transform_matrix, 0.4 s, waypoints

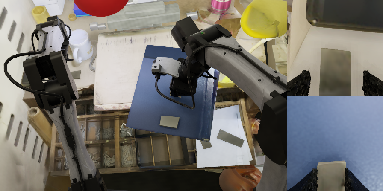R 314 13 135, 4 33 -94, 99 -16 -1, 31. L 440 468 21, -8 41 -91, 99 17 -1, 56. Camera -111 24 816, 51 11 -86, 7 -99 -8
right matrix: 0.152 0.988 0.041 0.314 0.932 -0.156 0.328 0.013 0.330 -0.012 -0.944 0.135; gripper: 0.031
left matrix: -0.149 0.985 -0.084 0.440 0.894 0.171 0.414 0.468 0.422 -0.014 -0.906 0.021; gripper: 0.056

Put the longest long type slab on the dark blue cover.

right matrix: 0.149 0.988 0.038 0.313 0.933 -0.154 0.327 0.014 0.328 -0.013 -0.944 0.133; gripper: 0.000
left matrix: -0.143 0.986 -0.083 0.440 0.899 0.165 0.405 0.467 0.413 -0.017 -0.910 0.019
